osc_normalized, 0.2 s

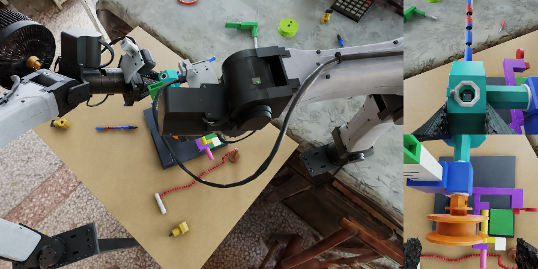R 145 -38 232, 50 16 -85, 9 -99 -13, 77. L 288 16 180, 5 -86 -51, -100 -6 0, 26. Camera -83 15 709, 36 -10 -93, -32 -95 -2

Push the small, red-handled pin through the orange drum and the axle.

[0.052, -0.063, 0.007, -0.068, 0.028, 0.044, -0.40, 0.000, 0.000, 0.000, 0.000, 0.000, 0.000, 0.53]
